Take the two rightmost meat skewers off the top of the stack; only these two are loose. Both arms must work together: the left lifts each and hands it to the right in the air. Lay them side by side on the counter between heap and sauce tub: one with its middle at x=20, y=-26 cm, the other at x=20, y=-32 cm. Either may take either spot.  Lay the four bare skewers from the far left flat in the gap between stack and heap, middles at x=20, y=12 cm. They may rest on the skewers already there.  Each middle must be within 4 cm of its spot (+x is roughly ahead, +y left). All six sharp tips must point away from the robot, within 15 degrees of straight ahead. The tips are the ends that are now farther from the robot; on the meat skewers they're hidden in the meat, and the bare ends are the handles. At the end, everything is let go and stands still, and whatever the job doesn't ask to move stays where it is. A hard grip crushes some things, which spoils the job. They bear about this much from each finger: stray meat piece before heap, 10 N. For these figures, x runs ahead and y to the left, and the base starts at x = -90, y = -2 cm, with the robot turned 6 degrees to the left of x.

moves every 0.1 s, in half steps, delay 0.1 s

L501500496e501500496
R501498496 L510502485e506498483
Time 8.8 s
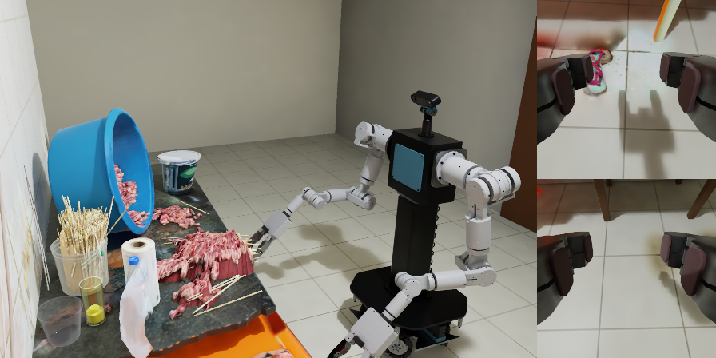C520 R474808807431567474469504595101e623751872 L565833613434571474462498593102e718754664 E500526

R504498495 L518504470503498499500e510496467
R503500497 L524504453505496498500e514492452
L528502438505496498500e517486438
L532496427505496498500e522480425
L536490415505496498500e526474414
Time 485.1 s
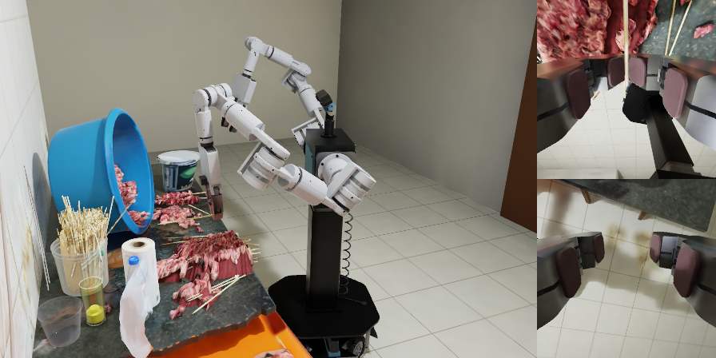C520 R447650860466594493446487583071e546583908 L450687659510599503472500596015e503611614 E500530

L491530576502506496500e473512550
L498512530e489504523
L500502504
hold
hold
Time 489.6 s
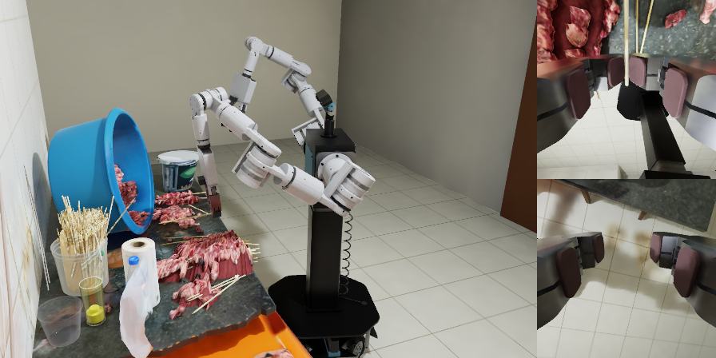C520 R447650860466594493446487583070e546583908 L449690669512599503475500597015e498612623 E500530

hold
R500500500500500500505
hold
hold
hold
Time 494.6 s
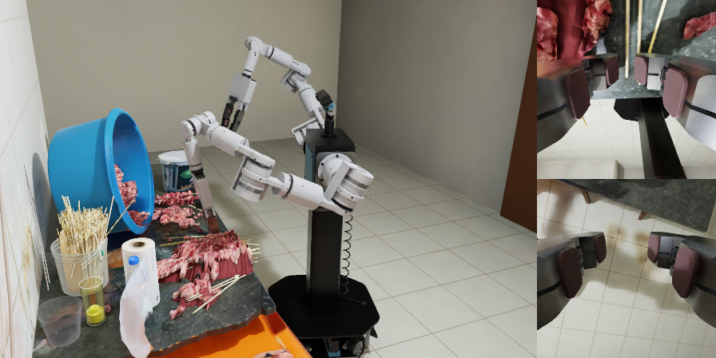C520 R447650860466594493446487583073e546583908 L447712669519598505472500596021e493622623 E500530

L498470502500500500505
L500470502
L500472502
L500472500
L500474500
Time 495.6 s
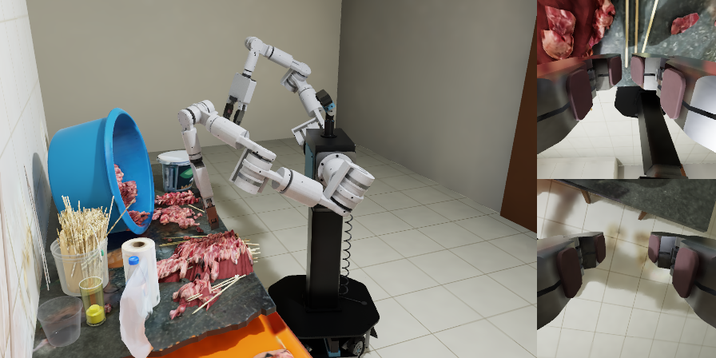C520 R447650860466594493446487583068e546583908 L446702669519598505472500596023e494618627 E500530

R500500500500500500505
hold
hold
hold
hold
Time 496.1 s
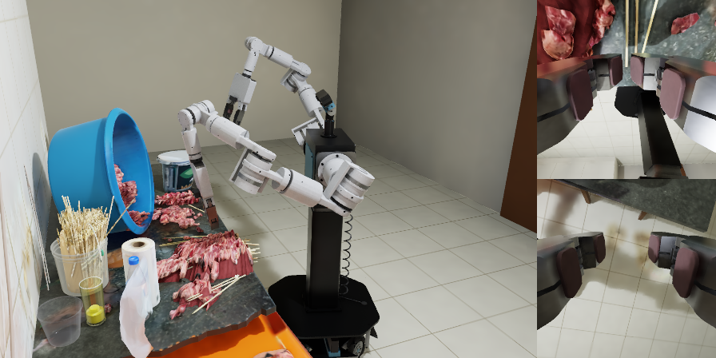C520 R447650860466594493446487583073e546583908 L446702669519598505472500596025e494618627 E500530

hold
hold
hold
hold
hold
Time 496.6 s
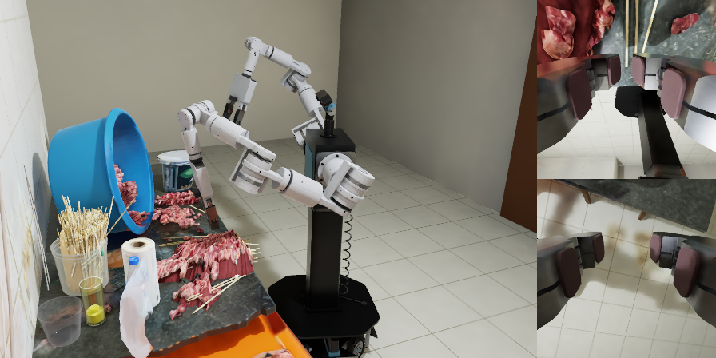C520 R447650860466594493446487583070e546583908 L446702669519598505472500596025e494618627 E500530

hold
R498500498500500500505
R498500500
hold
hold
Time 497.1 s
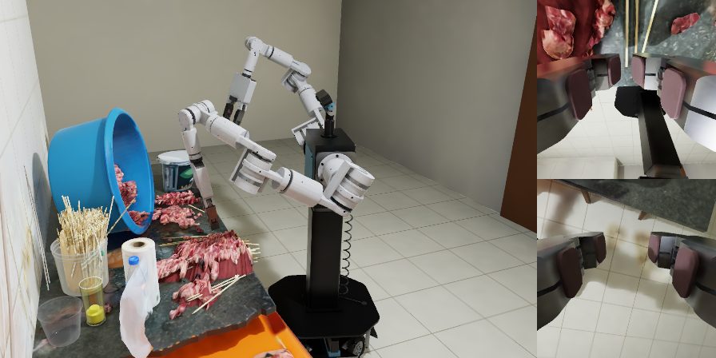C520 R447650860466594493446487583068e546583908 L446702669519598505472500596023e494618627 E500530

R500500500500500500505
hold
hold
hold
hold
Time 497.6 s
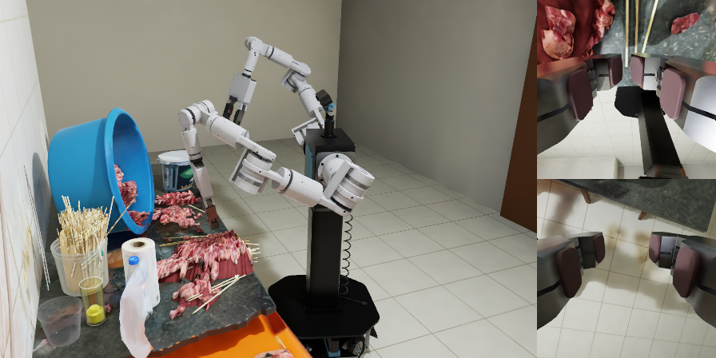C520 R447650860466594493446487583073e546583908 L446702669519598505472500596025e494618627 E500530

hold
hold
R500500500500500500506
hold
hold
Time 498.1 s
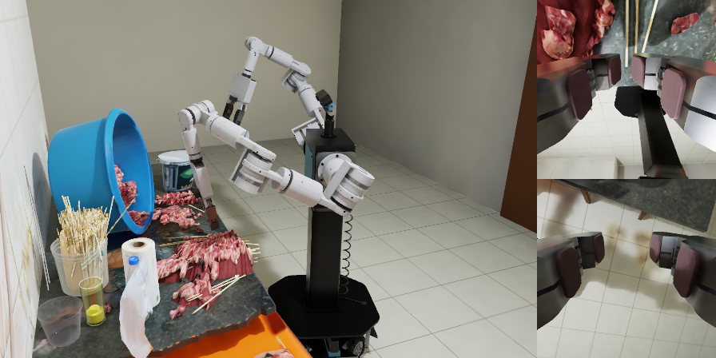C520 R447650860466594493446487583068e546583908 L446702669519598505472500596026e494618627 E500530

hold
hold
hold
hold
hold
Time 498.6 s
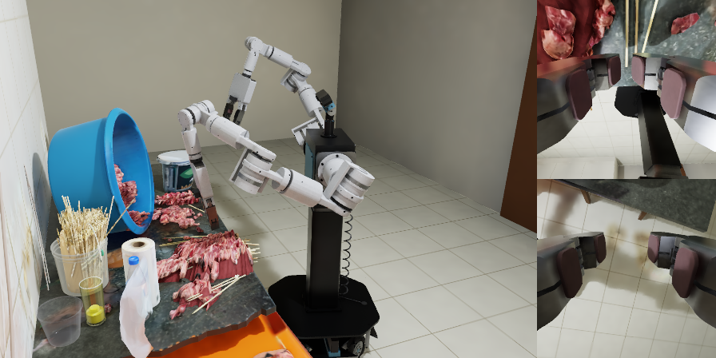C520 R447650860466594493446487583072e546583908 L446702669519598505472500596024e494618627 E500530

hold
hold
hold
R500500498500500500505
hold
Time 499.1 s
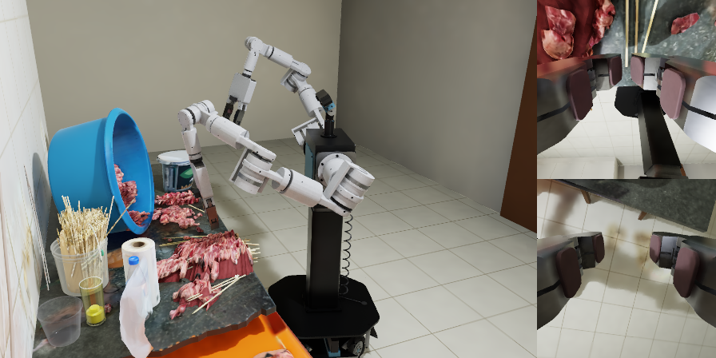C520 R447650860466594493446487583073e546583908 L446702669519598505472500596023e494618627 E500530

hold
hold
R500500500500500500506
hold
hold
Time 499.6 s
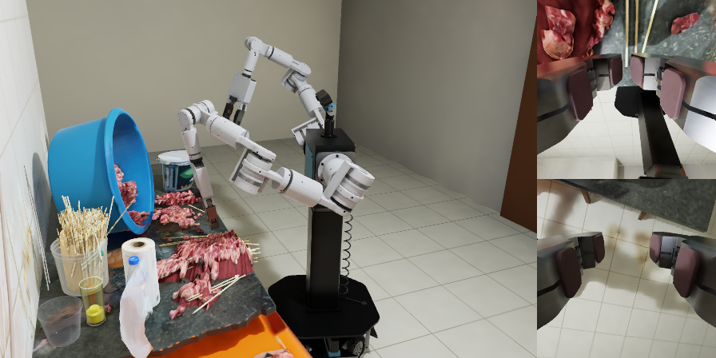C520 R447650860466594493446487583068e546583908 L446702669519598505472500596026e494618627 E500530

hold
hold
hold
hold
R500500500500500500505
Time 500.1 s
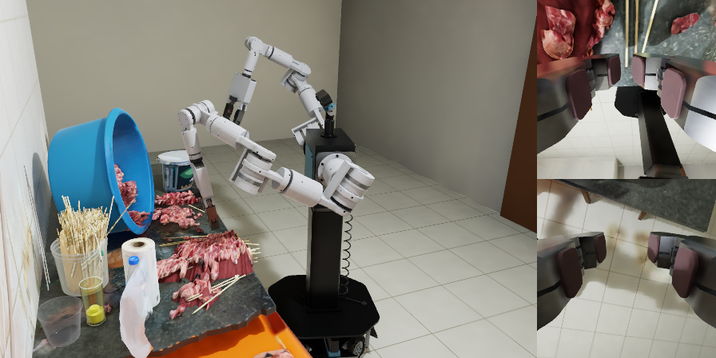C520 R447650860466594493446487583072e546583908 L446702669519598505472500596025e494618627 E500530

hold
hold
hold
R500500500500500500506
hold
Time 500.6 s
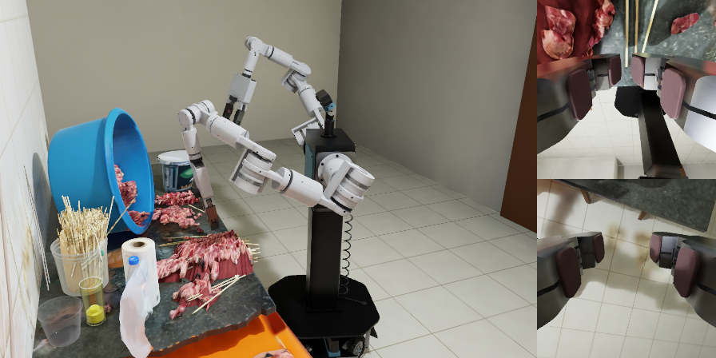C520 R447650860466594493446487583072e546583908 L446702669519598505472500596023e494618627 E500530

hold
hold
hold
hold
hold
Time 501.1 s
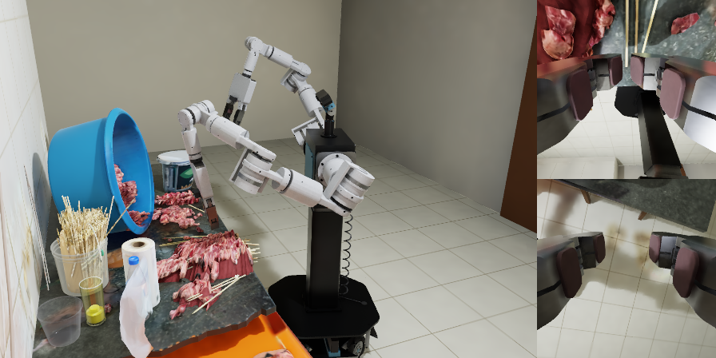C520 R447650860466594493446487583068e546583908 L446702669519598505472500596025e494618627 E500530

R500500500500500500505
hold
hold
hold
R500500500500500500506
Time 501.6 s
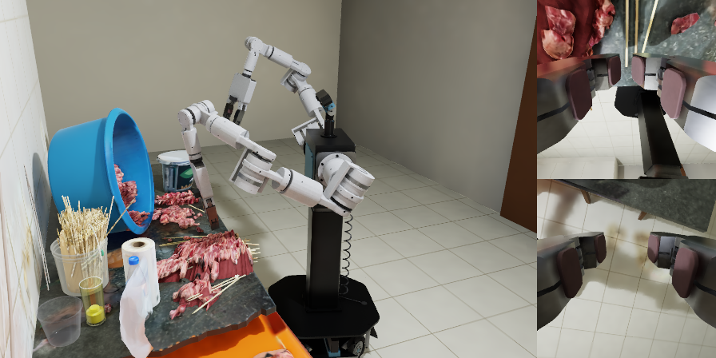C520 R447650860466594493446487583072e546583908 L446702669519598505472500596025e494618627 E500530

hold
hold
hold
hold
hold
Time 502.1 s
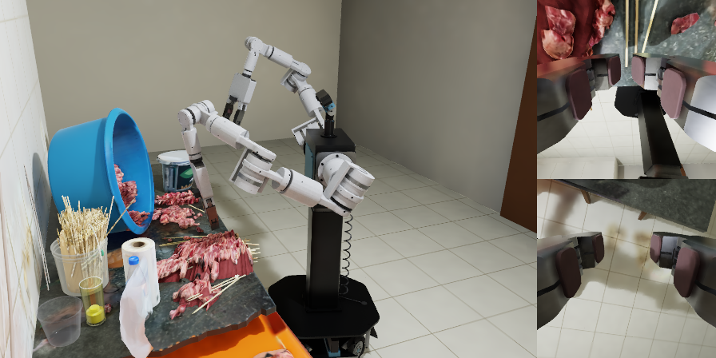C520 R447650860466594493446487583072e546583908 L446702669519598505472500596024e494618627 E500530

hold
hold
hold
hold
hold
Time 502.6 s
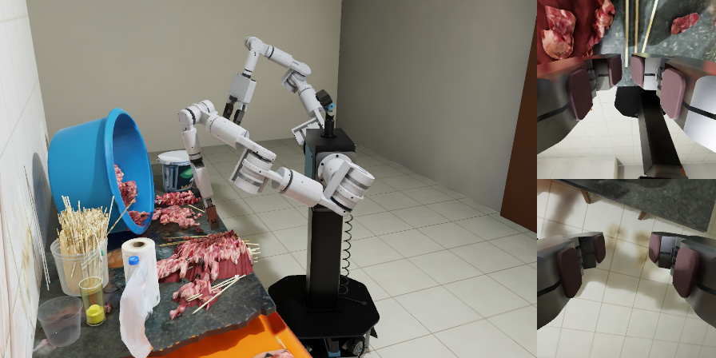C520 R447650860466594493446487583068e546583908 L446702669519598505472500596023e494618627 E500530

R500500500500500500505
hold
hold
hold
R500500500500500500505
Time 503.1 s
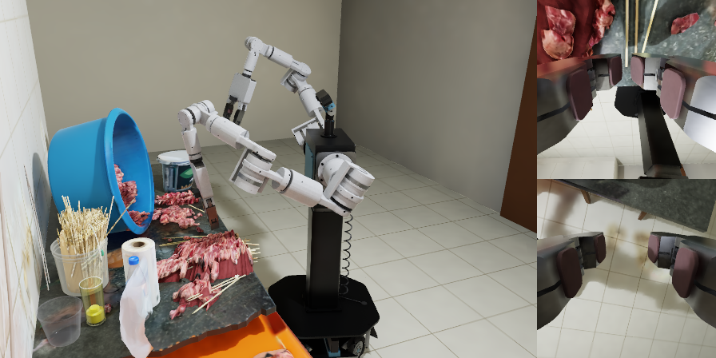C520 R447650860466594493446487583073e546583908 L446702669519598505472500596026e494618627 E500530

hold
hold
hold
hold
hold
